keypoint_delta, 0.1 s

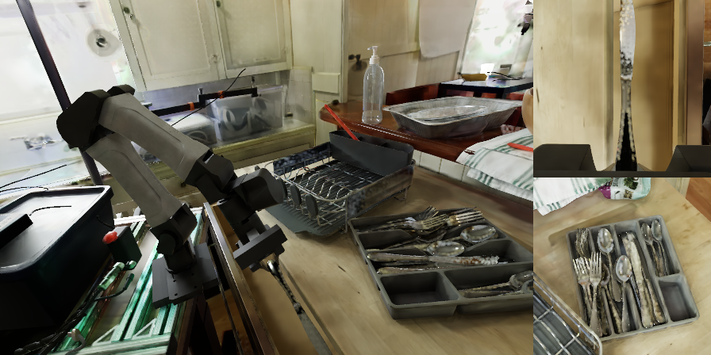R -35 431 448, 39 90 -17, -88 31 -36, 21. Camera 444, -5 43 90, 99 11 0

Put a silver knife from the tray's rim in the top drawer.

R495545491502497511540488526
